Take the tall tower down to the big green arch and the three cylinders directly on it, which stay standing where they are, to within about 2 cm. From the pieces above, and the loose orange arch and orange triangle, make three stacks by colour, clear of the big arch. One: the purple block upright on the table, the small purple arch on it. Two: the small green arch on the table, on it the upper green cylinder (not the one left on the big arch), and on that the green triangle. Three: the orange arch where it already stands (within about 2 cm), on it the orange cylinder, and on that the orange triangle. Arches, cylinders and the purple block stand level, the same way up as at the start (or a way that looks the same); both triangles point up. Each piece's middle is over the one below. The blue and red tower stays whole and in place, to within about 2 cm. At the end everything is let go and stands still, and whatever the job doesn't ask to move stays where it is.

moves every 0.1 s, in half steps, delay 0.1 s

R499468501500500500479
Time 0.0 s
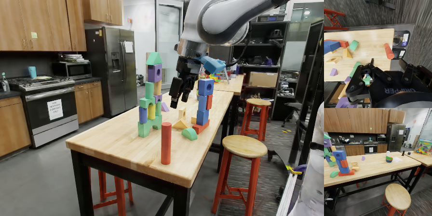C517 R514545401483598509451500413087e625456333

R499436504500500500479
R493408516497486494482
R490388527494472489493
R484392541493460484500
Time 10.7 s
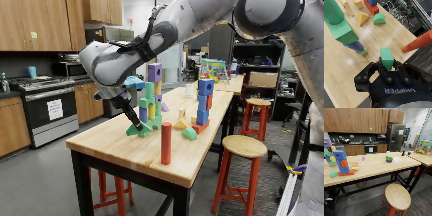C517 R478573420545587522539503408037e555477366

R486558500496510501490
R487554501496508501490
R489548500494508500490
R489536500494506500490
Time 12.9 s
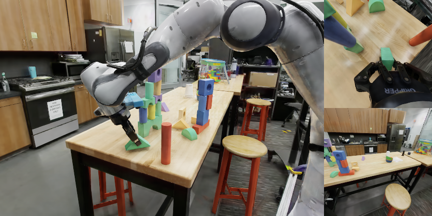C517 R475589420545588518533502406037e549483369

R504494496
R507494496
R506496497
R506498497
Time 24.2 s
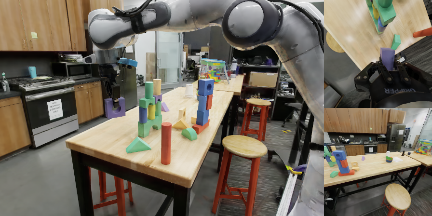C517 R451554431510599506550500414037e553483375

R489594503504520499490
R492576500503516497490
R493572499503514497490
R492562500501514499490
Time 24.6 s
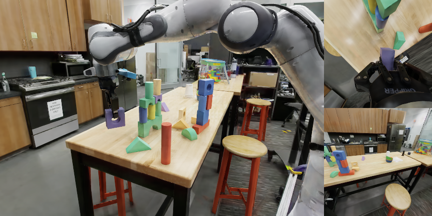C517 R450566431511599506544501410037e551485376

R493558501503512500490
R493554501503510500490
R494548500501510499490
R493536499501508499490
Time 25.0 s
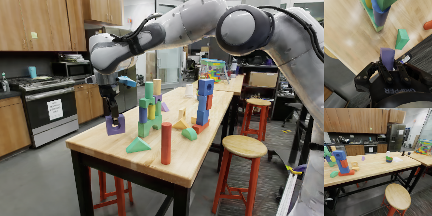C517 R450574431511599506540501408037e550486377

R493530499501506499490
R492528500
R492530500
R492532500
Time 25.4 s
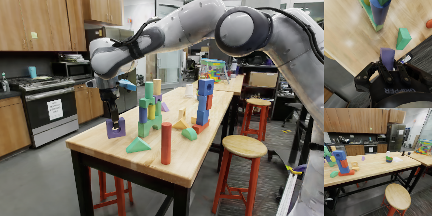C517 R450576431511599505539501408037e550487377

R492532500
R493530499
R493524499
R492518500
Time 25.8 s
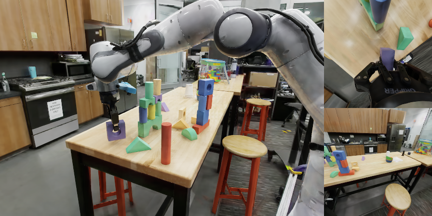C517 R450579431511599505539501408037e549488377

R492512500
R492510500
R492510500
R492510500
R492510500
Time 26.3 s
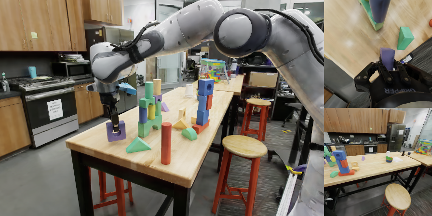C517 R450580431511599505538501408037e549488377

R492508500
R492504503
R493500504
R496498504
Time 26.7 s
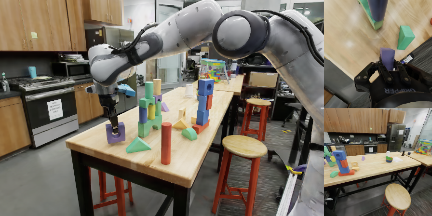C517 R450582431511599506538501407037e548489377

R497498503
hold
hold
R504500499
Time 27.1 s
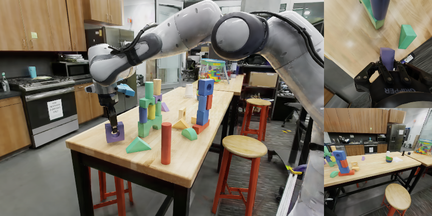C517 R449581431511599506537502407037e548489377

R504498499
R504498499
R504498499
R506498497
R504498499
R504498499
hold
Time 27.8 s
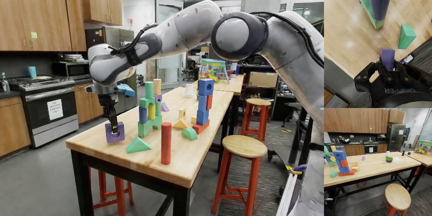C517 R449581431511599506537502407037e548489377

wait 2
R503506497
R506514497499500499490
R506520497
R507524496499500496490
R506524497
R506522497
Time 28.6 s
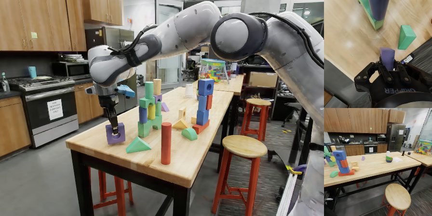C517 R450583431513599506537500407037e548490377

R501516499499500499530
R500512500500500500530
R500508500500500500530
R500506500500500500520
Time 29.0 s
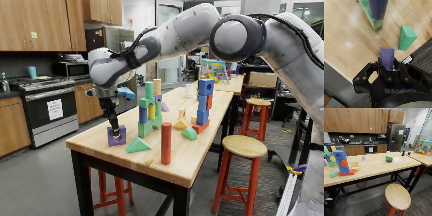C517 R450585431513599505537500407051e547491377

R500506500500500500511
R500506500
R497486500
R493464499
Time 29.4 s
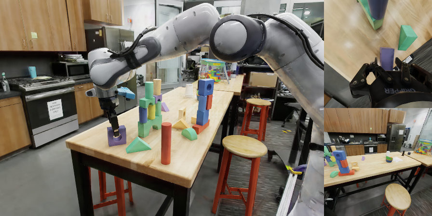C517 R450585431514599505537500407066e547491377

R496426501500496503500
R499394504499494504500
R511368511496488507500
R524354516491484508500
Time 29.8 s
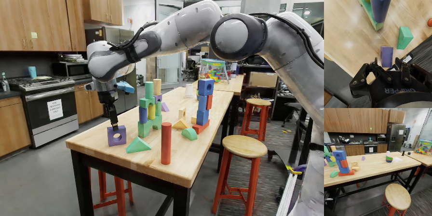C517 R449576432512599505538500408066e548489377

R537352526489480511500
R545354531487478513500
R551362534487474516500
R555368535487472516500
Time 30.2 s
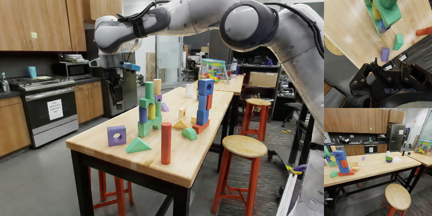C517 R453555436506600502546499411066e554483378

R562376540486470517500
R566382544486470517500
R575396555486470517500
R582410562487470518500
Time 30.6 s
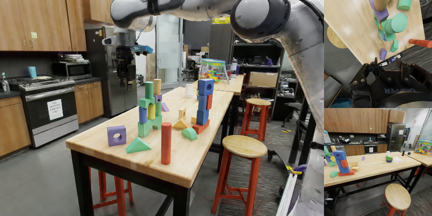C517 R462536444498600495558497419066e562477380

R580436564490474516500
R576456560490476513500
R565472548491480511500
R561482547491480511500
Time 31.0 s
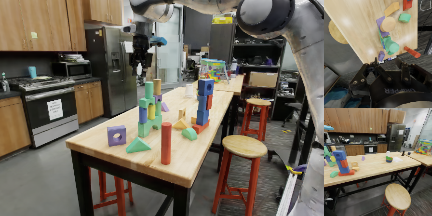C517 R475526455492599489568498426066e569474384

R562488548493482510500
R565490551493482510500
R547492535496488507500
R541492533496490507500
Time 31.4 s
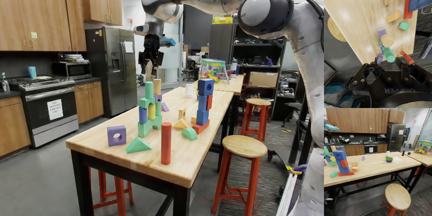C517 R484525463488598484573498432066e573474387

R534496528496490507500
R532496527497490506500
R531498528497492506500
R525498526497492506500
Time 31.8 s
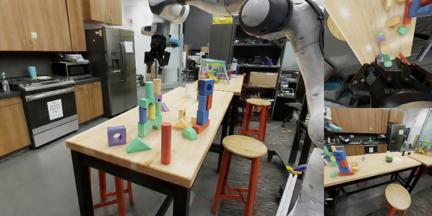C517 R490525468486597482576499435066e575474389

R514498517499494504500
R508504514497494503500
R504508513
R504512513
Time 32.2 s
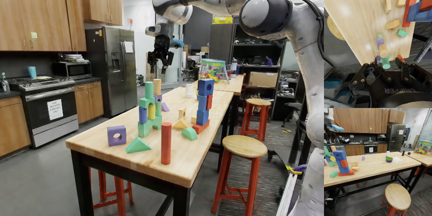C517 R494526470486597481578499437066e576475391

R506514514499496504500
R506514514
R507512513
R504510510
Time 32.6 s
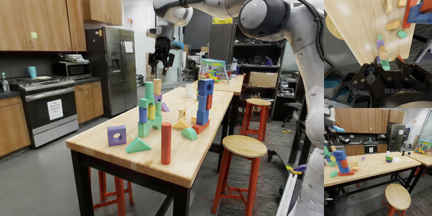C517 R495527472486597480579499438066e576476392

R501506507
R499504504
R499504504
R499504504
R499504504
R499504504
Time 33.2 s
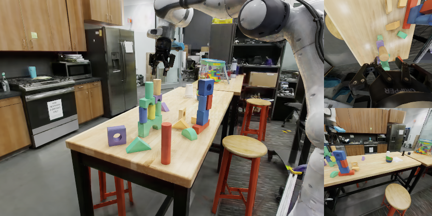C517 R495528472485597479579499439066e576476392

R499504504
R497504503
hold
hold
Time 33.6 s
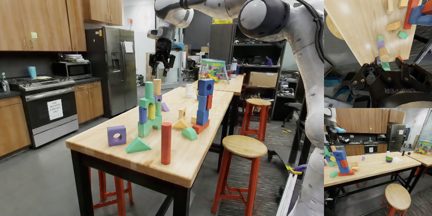C517 R495528473485597480579500439066e577476392

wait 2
R501498499
R501498499
R501498499
R501498499
R501498499
R497516497
R492534494
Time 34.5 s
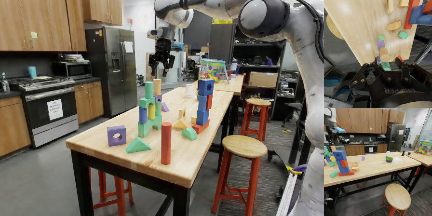C517 R495529473484597480579500439066e577476392

R490546490
R490552487
R494542489
R497530489
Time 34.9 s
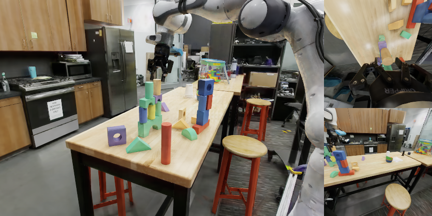C517 R493536472484597479579500438066e577476392

R501516490500498500460
R500506492500498500460
R501500493500498500460
R501498496501500499460
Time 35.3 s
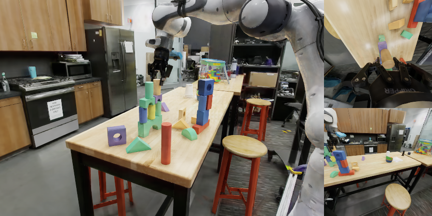C517 R493539472484596479579500439047e577475391

R500498497501500499460
R500498497501500499461
R500500497501500499461
R499500499501500499461
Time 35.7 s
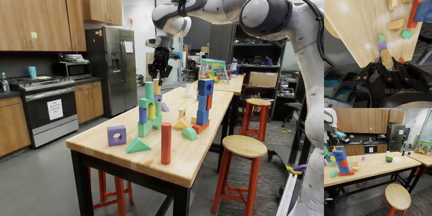C517 R493538471484596479579500439039e577475391

R501488501
R503474503
R518458516
R531448528
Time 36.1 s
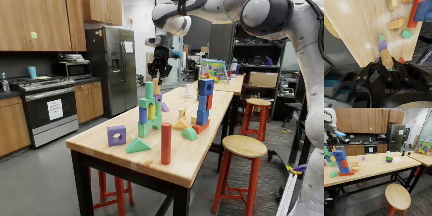C517 R493537471484597480579501439039e577474391

R552454544
R566466558
R569480564
R572492567
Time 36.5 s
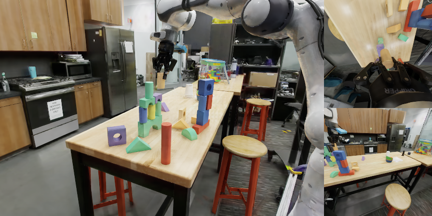C517 R500530476484597482578501438039e579474391

R569502567
R568508568
R572508564
R576508560497496500490
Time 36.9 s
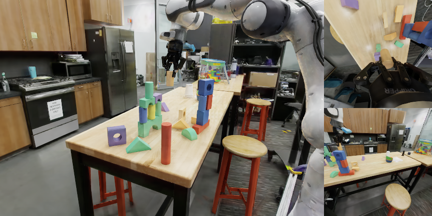C517 R511530485484597482578501438039e582476395

R579506557
R585504548
R586502541
R586502536
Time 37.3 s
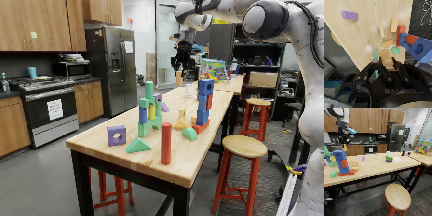C517 R524531493484597482579502438039e585477398

R588508528
R590514523
R568514511
R562534506
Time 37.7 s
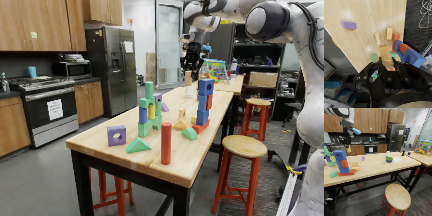C517 R537532498484597483579502438039e589476399

R558548502497498500490
R547546499
R541560499
R537570497
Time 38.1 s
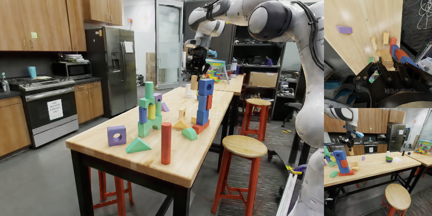C517 R545538500484597482579501439039e591476399

R530570496
R524580496
R518584496
R516586496
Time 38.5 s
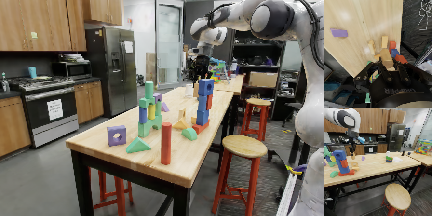C517 R549550500484597482579501439039e593475398

R510560496
R506554497
R503546500
R501546501
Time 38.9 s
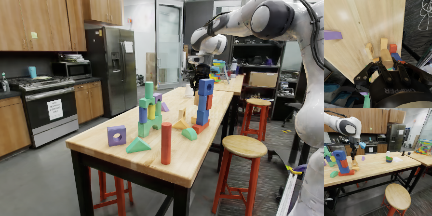C517 R551560500485597481579501439039e593475398

R500544503
R499538504
R497526506
R497524508
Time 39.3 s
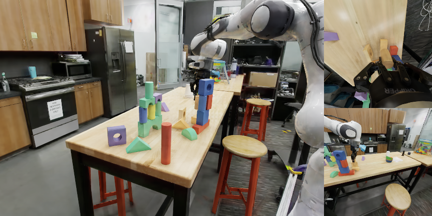C517 R552566499485597482579501439039e593475398

R496522510
R496524510
R496528510
R494528511
